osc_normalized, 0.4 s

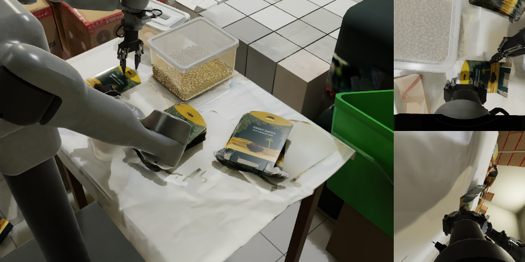R 400 275 8, 49 71 -50, -8 61 79, 0. L 510 345 17, -18 -2 -98, -98 -9 18, 58. Camera -142 -837 1033, 45 54 -71, 77 -64 0

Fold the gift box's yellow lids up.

[0.000, 0.000, 0.000, -0.006, -0.005, 0.003, 1.00, -0.127, -0.006, -0.001, -0.003, -0.002, 0.002, -0.28]
